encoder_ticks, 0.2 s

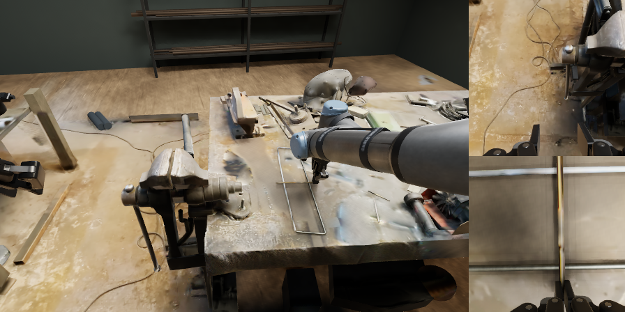R joints -83 -120 -91 -59 90 285, 661 -368 22, 0 0 -100, 99 -15 0, 5. L joints -46 -53 -109 -85 71 42, 378 368 387, 49 1 -87, -3 -100 -3, 40. Camera 5 60 712, 77 -13 -62, -17 -99 0
1099,680,1016,1374,3073,5291,5,1527,1441,803,1085,2851,2524,40

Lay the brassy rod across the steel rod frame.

1099,680,1016,1374,3073,5290,46,1527,1441,803,1085,2851,2524,40
